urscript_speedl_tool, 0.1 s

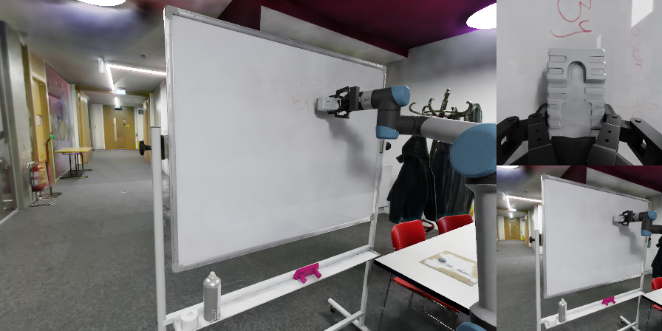R 377 -141 1070, -61 4 79, -2 -100 4, 52. Camera 639, 0 14 99, 100 -3 0

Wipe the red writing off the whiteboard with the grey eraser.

speedl(in_tool([0.032, 0.000, 0.015, 0.00, 0.04, 0.00]), a=5)
rq_move(219)
